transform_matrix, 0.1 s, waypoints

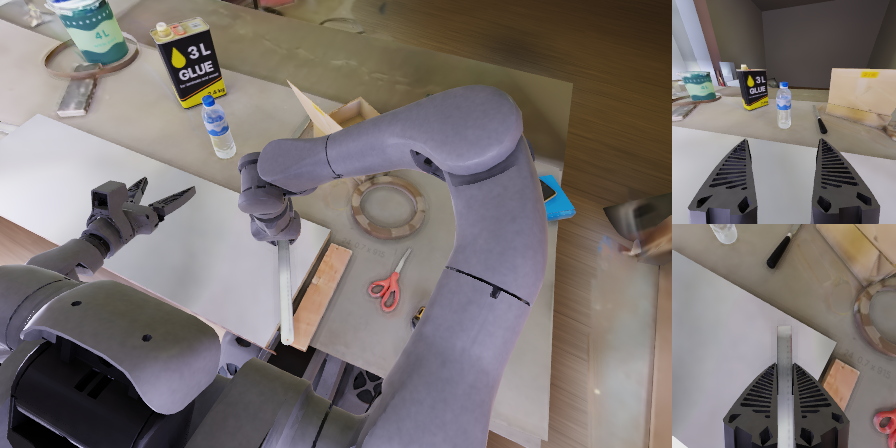R 370 123 78, 23 13 -97, 49 -87 0, 26. L 363 432 145, 92 17 -36, 18 -98 0, 119. Camera 1 -173 836, 51 21 -83, 40 -92 1
right matrix: 0.844 0.486 0.226 0.370 0.469 -0.874 0.129 0.123 0.260 -0.003 -0.965 0.078; gripper: 0.026
left matrix: 0.355 0.181 0.917 0.363 0.068 -0.983 0.168 0.432 0.932 0.003 -0.361 0.145; gripper: 0.119

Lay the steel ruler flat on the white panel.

right matrix: 0.842 0.492 0.223 0.380 0.476 -0.871 0.124 0.187 0.255 0.001 -0.967 0.073; gripper: 0.019
left matrix: 0.356 0.180 0.917 0.363 0.070 -0.984 0.166 0.432 0.932 0.005 -0.362 0.145
